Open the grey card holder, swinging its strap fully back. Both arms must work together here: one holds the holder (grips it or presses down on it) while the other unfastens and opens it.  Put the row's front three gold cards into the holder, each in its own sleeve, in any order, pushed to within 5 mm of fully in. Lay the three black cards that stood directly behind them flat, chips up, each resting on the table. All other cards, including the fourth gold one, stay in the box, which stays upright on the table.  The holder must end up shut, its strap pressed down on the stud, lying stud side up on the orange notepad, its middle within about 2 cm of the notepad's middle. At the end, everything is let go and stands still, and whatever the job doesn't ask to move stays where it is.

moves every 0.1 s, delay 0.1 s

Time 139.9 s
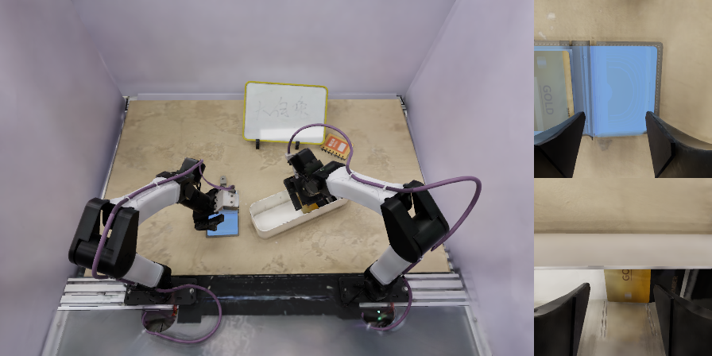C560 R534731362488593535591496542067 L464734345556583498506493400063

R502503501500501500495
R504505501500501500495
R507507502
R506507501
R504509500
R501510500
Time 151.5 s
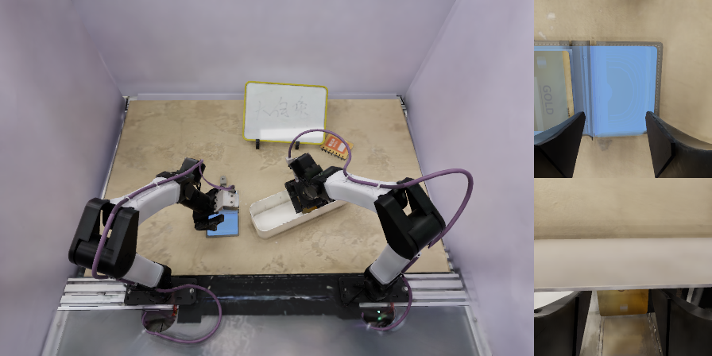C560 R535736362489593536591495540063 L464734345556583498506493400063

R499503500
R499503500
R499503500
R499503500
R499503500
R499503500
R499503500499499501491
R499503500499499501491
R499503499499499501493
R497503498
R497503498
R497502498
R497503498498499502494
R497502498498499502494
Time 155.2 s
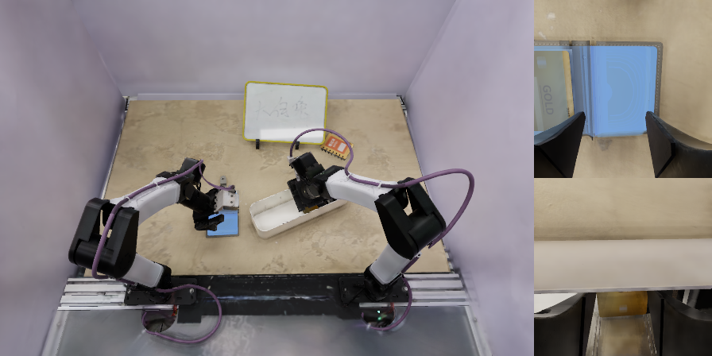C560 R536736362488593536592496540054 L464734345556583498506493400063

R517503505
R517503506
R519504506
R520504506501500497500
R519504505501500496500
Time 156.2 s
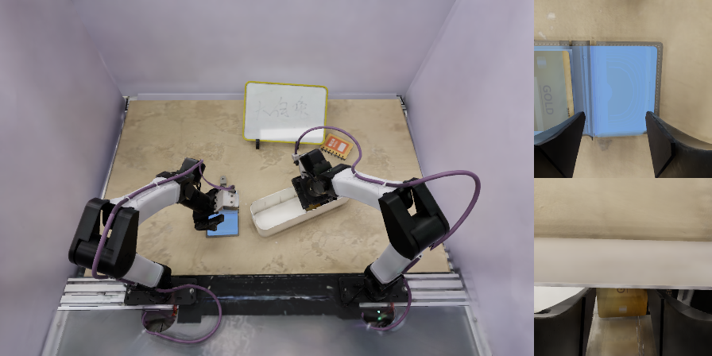C560 R538736364484592535591500542054 L464734345556583498506493400063

R515503501500501495500
R515503501500501495500
R515503501500501495500
R515503501500501495500
R516503500500501495500
R517503500500501495500
R519503500500501495500
R521503499500501495500
R522503499500501495500
R523503499499501495500
R522503498499501495500
R520503498498500495500
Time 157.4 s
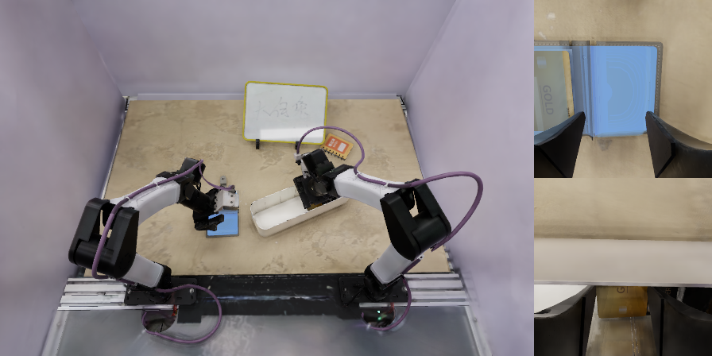C560 R540736365484592536591500541054 L464734345556583498506493400063

R518503497498500495500
R517503496498500495500
R517503496498500495500
R517503496498501495500
R517503496498501495500
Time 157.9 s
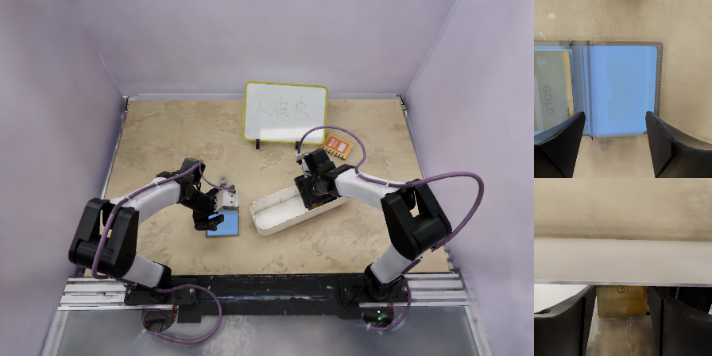C560 R540736365484592536591500542054 L464734345556583498506493400063

R517503496498501495500
R516503496498501495500
R516503496498501495500
R512503494498501495500
R508503492498501495500
R503503490498501495500
R499503489498501495500
R498503488498501495500
R495503486497501497500
R493502486496501498500
R493502486496501499500
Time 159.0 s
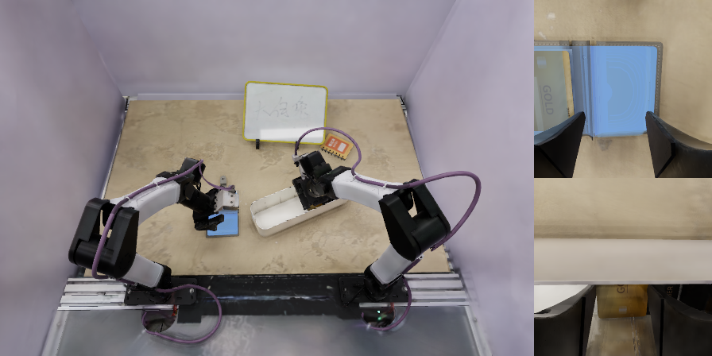C560 R539736364488591539591495541054 L464734345556583498506493400063

R495502488496501499500
R495502488495501499500
R494502488495501500500
R494502488495501500500
R492502487495501500500
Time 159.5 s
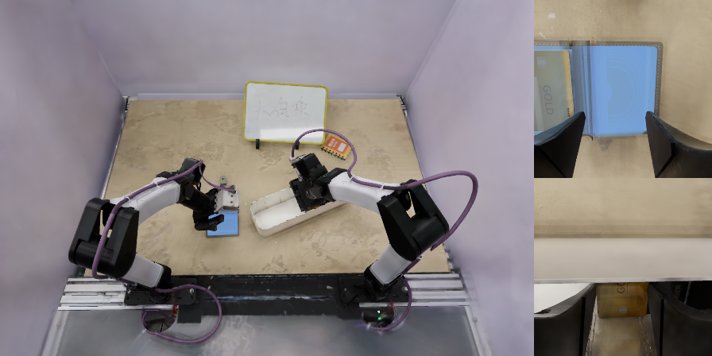C560 R537736363489591540591493541054 L464734345556583498506493400063

R490502487495500500500
R491502488495500500500
R493501489494500501500
R494501489494500502500
R495501489494500502500
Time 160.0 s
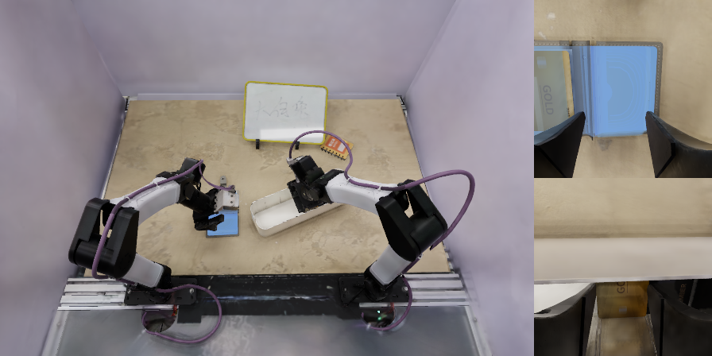C560 R536736363490591541591492540054 L464734345556583498506493400063

R495501489494500502500
R495501489494500502500
R495501489494499502500
R495501489494499502500
R497500493494499501500
R499499496494499501500
R499496498494499501500
R498494499494499502500
R495489499495499502500
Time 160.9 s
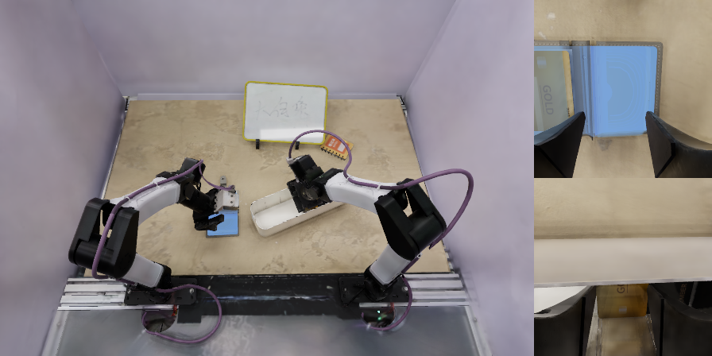C560 R536736363491592539591492540054 L464734345556583498506493400063

R493485498496499502500
R486483496497499501500
R483482496
R480483495
R481486496
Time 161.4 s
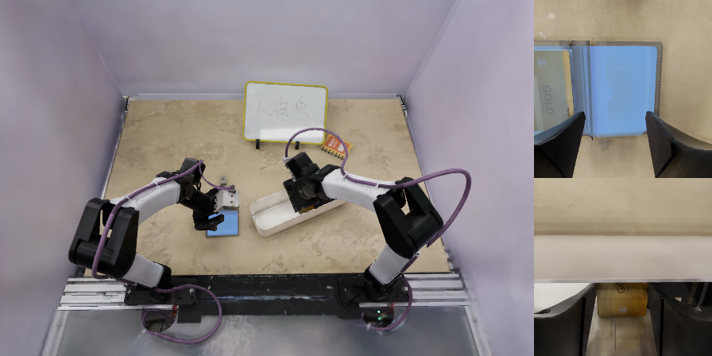C560 R531735360488593534591496542054 L464734345556583498506493400063

R486488499
R489490501502502500500
R491490502502502499500
R492490503503502499500
R492489504503502499500
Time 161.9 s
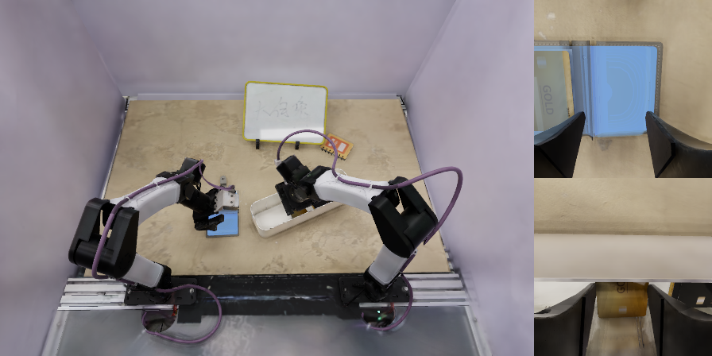C560 R525734357487594532591498542054 L464734345556583498506493400063

R492489504503502499500
R495488506504502499500
R497488507504502499500
R500488508504502498500
R500488509504501498500
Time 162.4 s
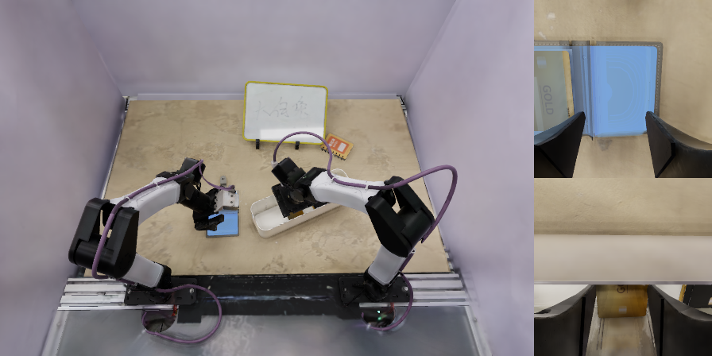C560 R523735356487594532591498541054 L464734345556583498506493400063

R500488509504501498500
R500488509504501499500
R500489508504501499500
R501493505
R501494505
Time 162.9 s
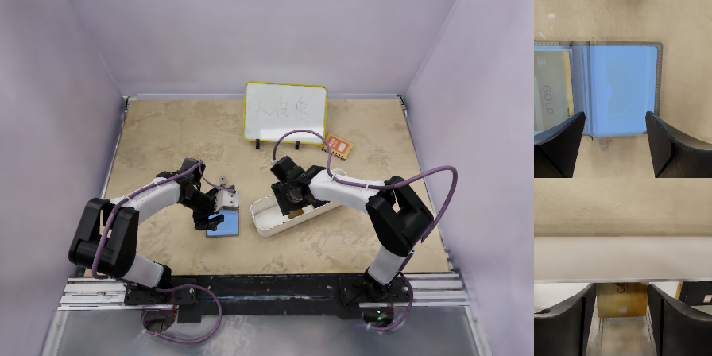C560 R523733357489594533591496541054 L464734345556583498506493400063

R499495504
R499496503
R498496503
R498496502
R498496503
R498497502
R498496502
R498497502
R498498502
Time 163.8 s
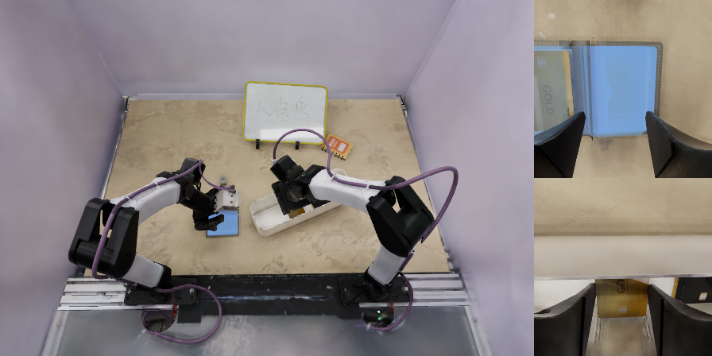C560 R524732358490593535591495540054 L464734345556583498506493400063

R499499501
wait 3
R498504500
R497508499
R496509499
R498512498
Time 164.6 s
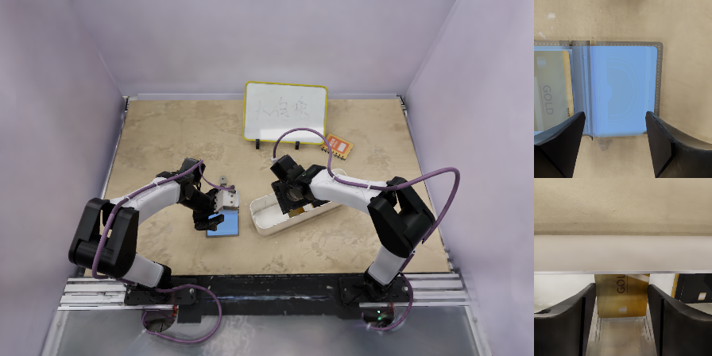C560 R523732358489593536591495540054 L464734345556583498506493400063

R499516496
R501517496
R502520494
R504522493497500498500
R505523492496500497500
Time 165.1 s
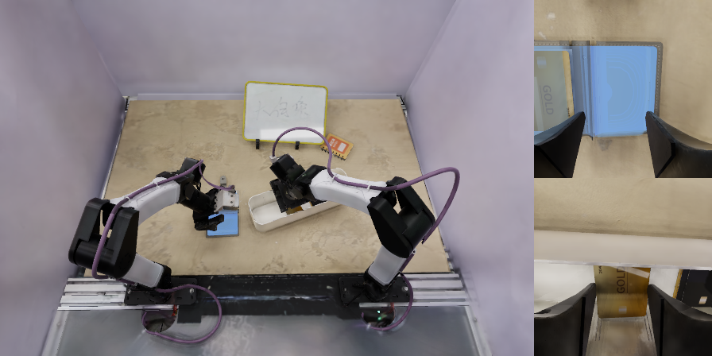C560 R521732360486591538591497540054 L464734345556583498506493400063

R505522491496500497500
R505522491495500496500
R506521490495500496500
R506521490495500496500
R506520490495500496500
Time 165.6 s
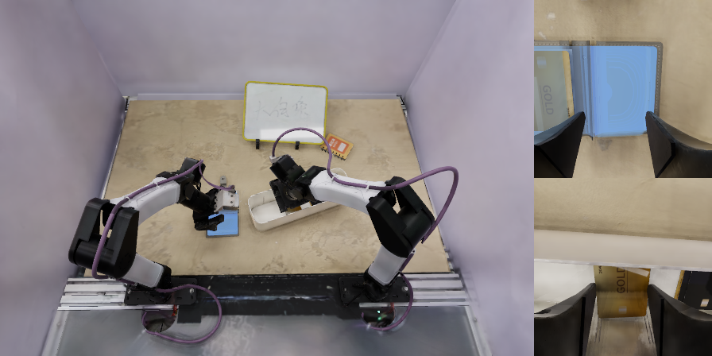C560 R521732360486591539592497540054 L464734345556583498506493400063

R506520490495500496500
R506519490496500496500
R506514491496500497500
R506507492497500498500
R505503494497500498500
